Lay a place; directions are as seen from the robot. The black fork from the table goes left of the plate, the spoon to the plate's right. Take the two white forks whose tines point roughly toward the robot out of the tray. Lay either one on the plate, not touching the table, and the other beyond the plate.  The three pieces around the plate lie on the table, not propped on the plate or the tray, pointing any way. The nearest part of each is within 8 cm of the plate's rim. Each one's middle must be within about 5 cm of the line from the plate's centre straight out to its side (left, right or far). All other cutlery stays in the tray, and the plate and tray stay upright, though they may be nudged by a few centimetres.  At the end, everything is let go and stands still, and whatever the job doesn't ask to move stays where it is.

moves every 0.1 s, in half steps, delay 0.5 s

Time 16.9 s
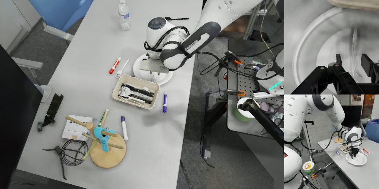C562 R517724401503600501402503522040e602582378

R494508500
R497506500
hold
hold
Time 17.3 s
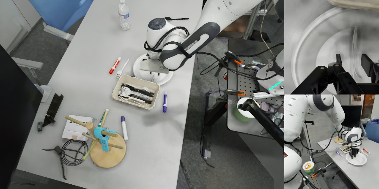C562 R517724401502600500402502521040e602582378

hold
hold
hold
R500498500500500500460
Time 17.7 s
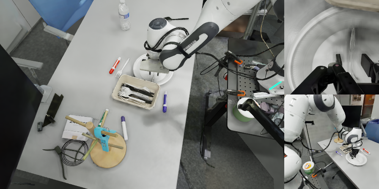C562 R516725401500600500402500519040e601582379

R500498500500500500460
R500498500500500500463
R501498501501500499472
R503498500501500499482
R503498500501500499491
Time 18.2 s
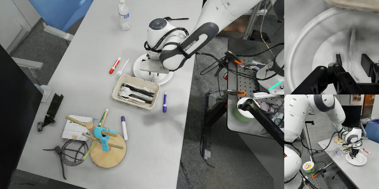C562 R516726401500600500402500519037e601583379

R503498500501500499493
R503498500501500499493
R503498500501500499493
hold
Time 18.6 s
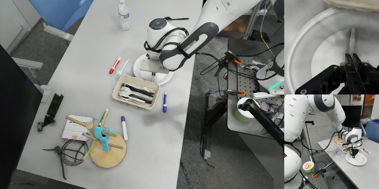C562 R515725401500600500402500519007e601583379

hold
R503498503
R504498504
R503486503
R503474503
R503444500
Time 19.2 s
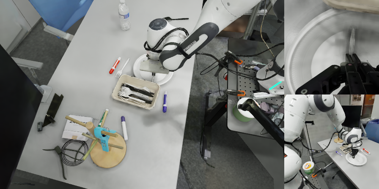C562 R515725400500600500402500519007e601583378

R501418499
R503414497
R506422497
R508448497
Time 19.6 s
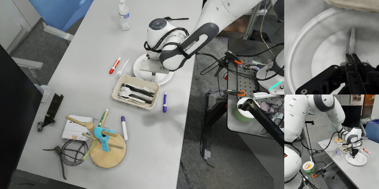C562 R516725401500600500402500519007e602582378

R513474499
R513492499
R511498500
R508498500
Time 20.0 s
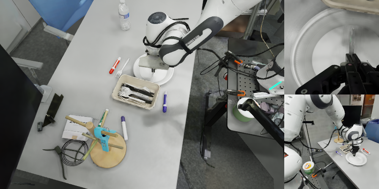C562 R514715401500600500402500519007e605578378

R506496500
R506496500
R504496499
R501496499
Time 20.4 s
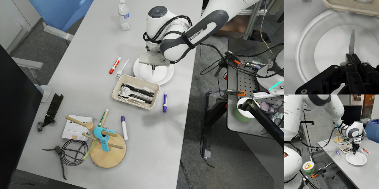C562 R515712401500600500402500519007e607576378

hold
hold
hold
hold
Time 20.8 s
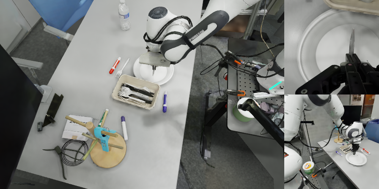C562 R516712401501600500402501519007e607575378

hold
R500502514499496501493
R503502528499494501493
R507502561499464501493
